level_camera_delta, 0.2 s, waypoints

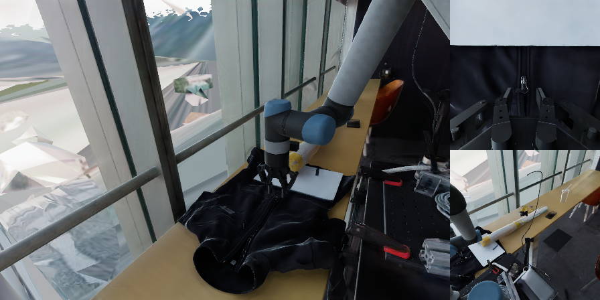R 137 452 620, 1 100 0, 82 -1 -57, 38. Camera 510, -4 42 91, 100 9 0

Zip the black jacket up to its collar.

R499506503500500500499
